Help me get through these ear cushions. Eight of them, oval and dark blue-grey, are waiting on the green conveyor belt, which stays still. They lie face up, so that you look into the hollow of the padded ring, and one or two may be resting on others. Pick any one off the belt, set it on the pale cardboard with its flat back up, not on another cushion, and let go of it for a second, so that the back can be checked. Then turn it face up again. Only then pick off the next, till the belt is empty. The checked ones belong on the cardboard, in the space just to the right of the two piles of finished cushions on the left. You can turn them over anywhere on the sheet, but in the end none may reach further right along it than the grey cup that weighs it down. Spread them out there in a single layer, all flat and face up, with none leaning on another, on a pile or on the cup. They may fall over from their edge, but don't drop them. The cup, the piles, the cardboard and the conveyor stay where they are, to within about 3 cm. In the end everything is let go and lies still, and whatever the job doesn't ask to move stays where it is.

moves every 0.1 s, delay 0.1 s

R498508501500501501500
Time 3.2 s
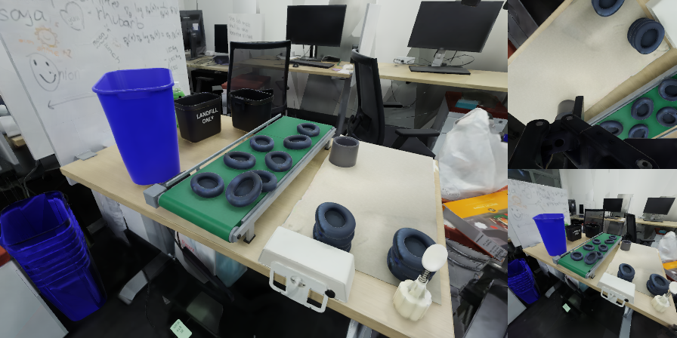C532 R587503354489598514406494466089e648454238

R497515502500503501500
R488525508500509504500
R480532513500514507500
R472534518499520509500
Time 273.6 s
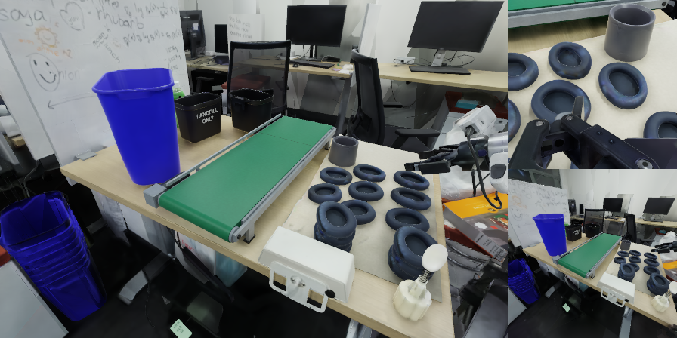C532 R612591402445551566576497565089e624453310

R492492477488497491500
R491493481490497492500
R493494487493498494500
R495495488494498495500
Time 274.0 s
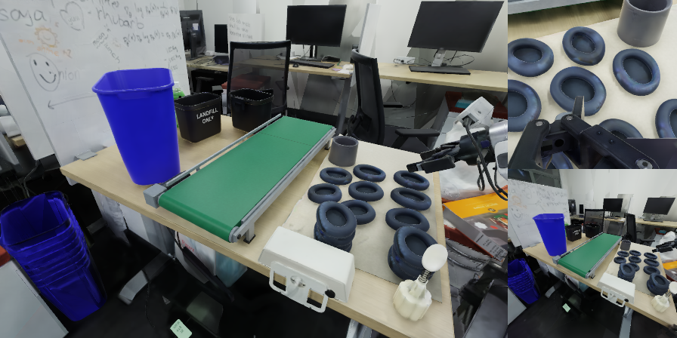C532 R610589396449562559574498567089e625449302

R497495489494498495500
R497495488493498495500
R495493489493498495500
R495493490493498495500
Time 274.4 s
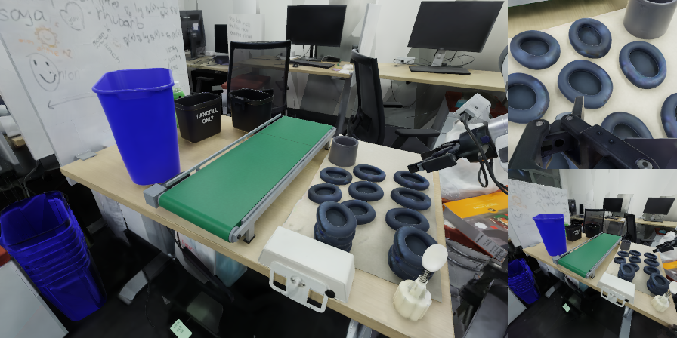C532 R609588394450568555574499567089e625448299

R496494492495498496500
R497495494497498497500
R499497495
R500498496
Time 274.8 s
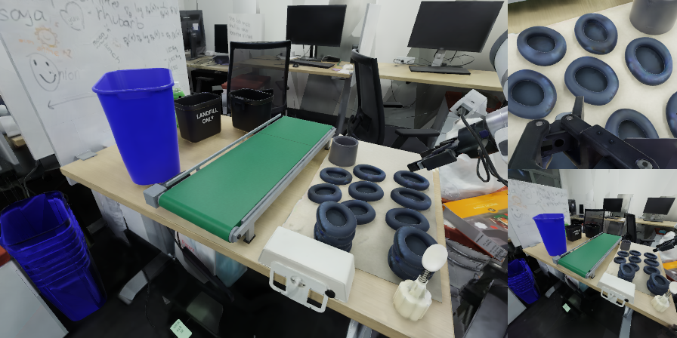C532 R608587392451571551573501568089e626447297

R500499497
R500499497
R500498498
R499498498
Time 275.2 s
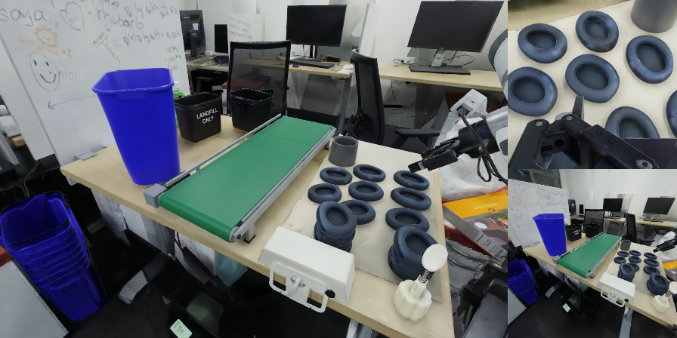C532 R608587392452572550573500569089e626447296

hold
hold
hold
hold
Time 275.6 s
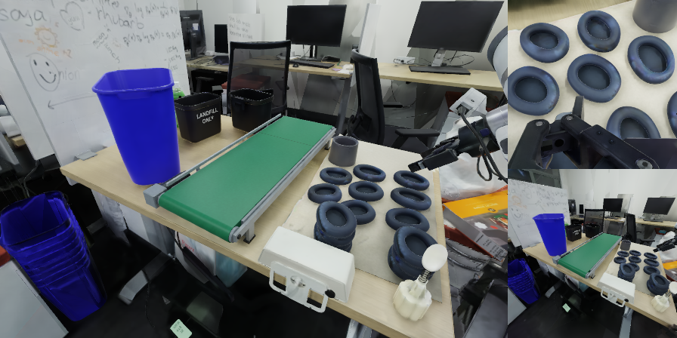C532 R607586391452572550572500569089e626447295

hold
hold
hold
hold
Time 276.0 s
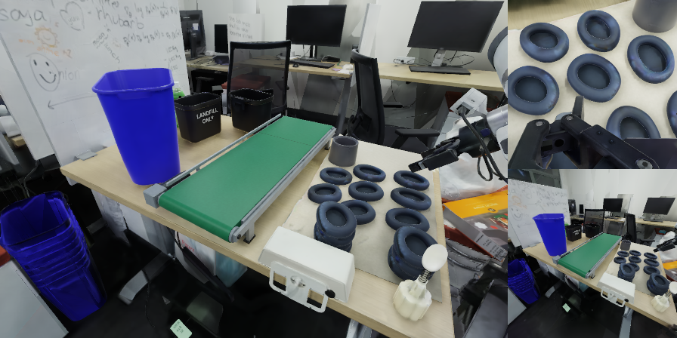C532 R608586391452572550572500569089e626447295

hold
hold
hold
hold
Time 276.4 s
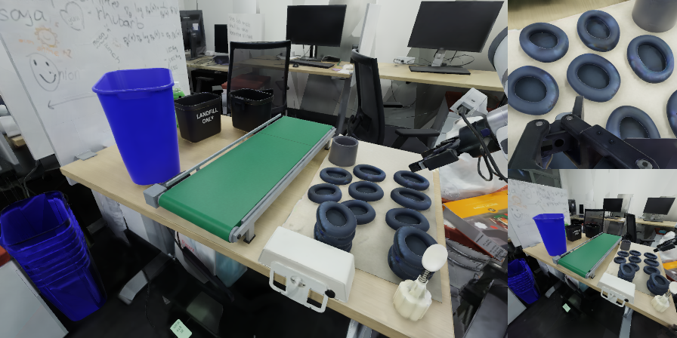C532 R608586391452572550572500569089e626447295

hold
hold
hold
hold
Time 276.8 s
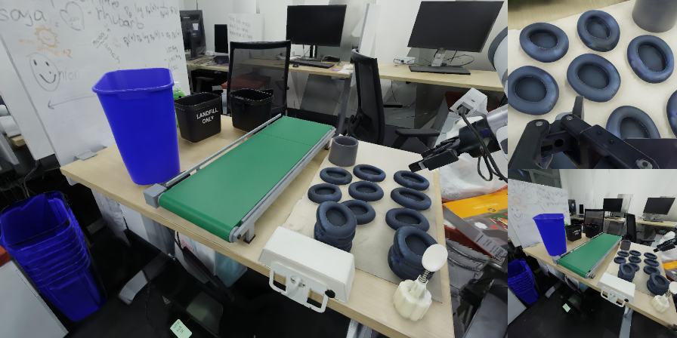C532 R608586391452572550572500569089e626447295

done
